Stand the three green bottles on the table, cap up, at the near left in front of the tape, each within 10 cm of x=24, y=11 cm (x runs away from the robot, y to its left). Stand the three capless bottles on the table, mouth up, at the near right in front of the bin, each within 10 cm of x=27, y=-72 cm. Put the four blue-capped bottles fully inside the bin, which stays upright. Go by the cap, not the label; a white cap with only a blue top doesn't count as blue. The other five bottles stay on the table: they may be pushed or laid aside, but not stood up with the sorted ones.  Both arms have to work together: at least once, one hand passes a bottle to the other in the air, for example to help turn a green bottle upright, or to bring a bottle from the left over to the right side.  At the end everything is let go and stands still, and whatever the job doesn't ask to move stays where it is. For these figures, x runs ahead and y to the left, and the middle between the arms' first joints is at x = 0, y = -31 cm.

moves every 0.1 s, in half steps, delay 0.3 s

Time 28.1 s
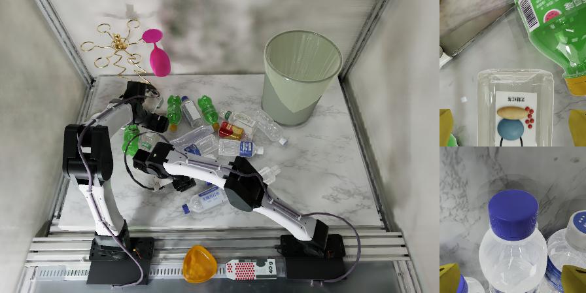C560 R470726352522590537456475586071 L436724404515590540593501464078

R526524507495502484500 L505540491
R528524506493502485500 L504542489
R528522506493502485500 L504542489
R526522507493502485500 L504542489
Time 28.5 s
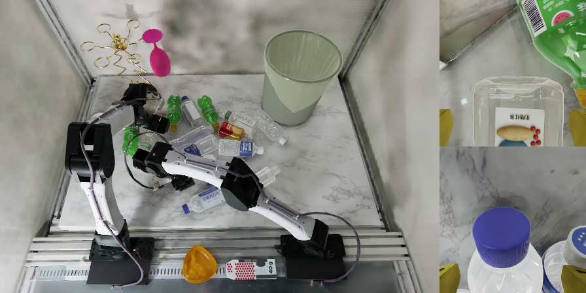C560 R469730353524590536456477587071 L436727405515590541593501464078

R526520507495502487500 L505536486
R528514503495502487500 L503530485
R527510502496502488500 L505526483
R527510502496500488500 L505524483
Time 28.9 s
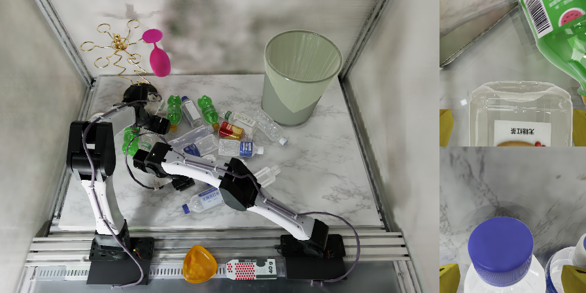C560 R469731354525590535456478587071 L436730406515590541593501464078

R527510502496500488500 L504526482
R527510502496502488500 L500522484
R526508500496502488500 L501514492
R520508500497502490500 L500504497
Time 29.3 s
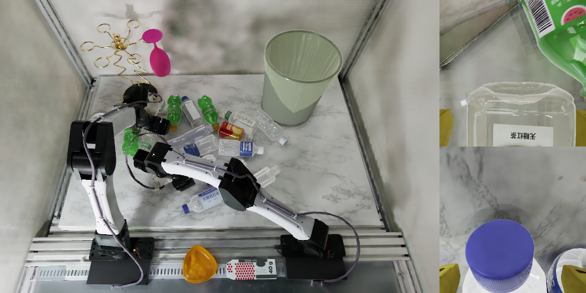C560 R469732354526590535455479587071 L436731406515590541593501464078

R512508499498500494500 L502500499
R504504499
hold
hold
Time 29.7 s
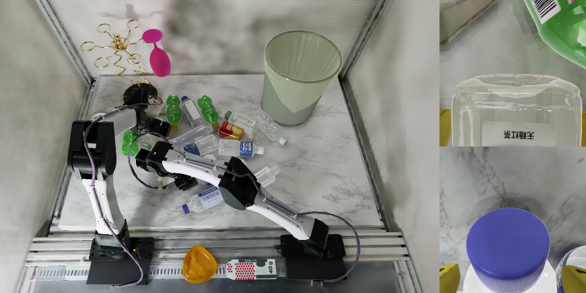C560 R473733355530589533455482588071 L436733404515591539593500464078

R496496501
R496494501
R496494501501500502460 L500498500500500500460
R496494501501500502460 L500498500500500500460
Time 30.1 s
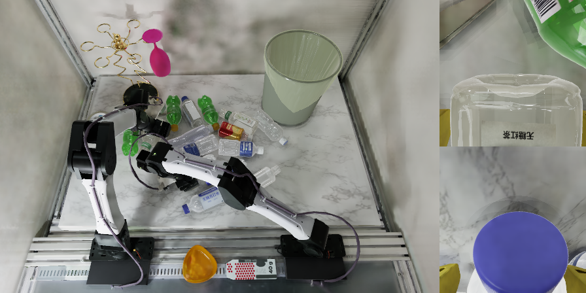C560 R473734354531589533455484588071 L436734404515591539593500464078

R496494501501500502460 L500498500500500500460
R496494501501500502460 L500498500500500500460
R496494501501500502460 L500498500500500500460
R496494501 L500498500500500500460
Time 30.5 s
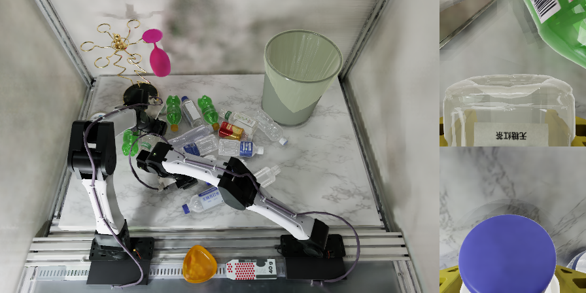C560 R473734354531589533455484588054 L436734404515591539593500464045

R496496501
hold
hold
R503504498
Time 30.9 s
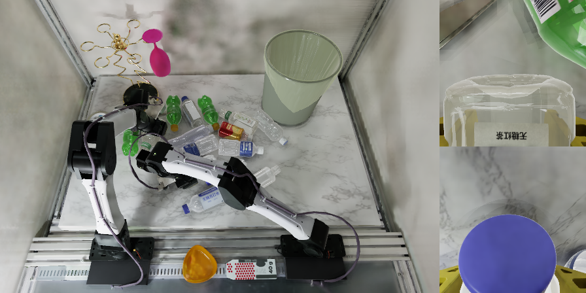C560 R473734354531589533455483588054 L436734404515591539593500464044

R503504498
R503504498
R502504499
R502504499
R502504499
R500504500
hold
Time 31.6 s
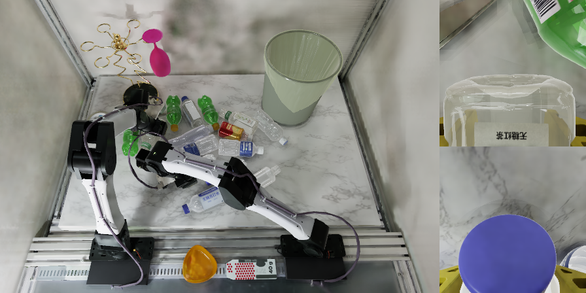C560 R473733355530589534455482588054 L436734404515591539593500464044

hold
hold
hold
hold
hold
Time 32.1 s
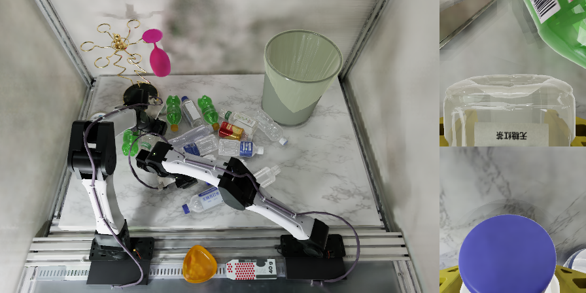C560 R473734355531589533455483588054 L436734404515591539593500464044

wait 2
R500480500502500506490 L500482500
R500460500505500509490 L500466500
R500424500508500517490 L500438500
R494382505511502527490 L500410500
R499344521515508539490 L505390491
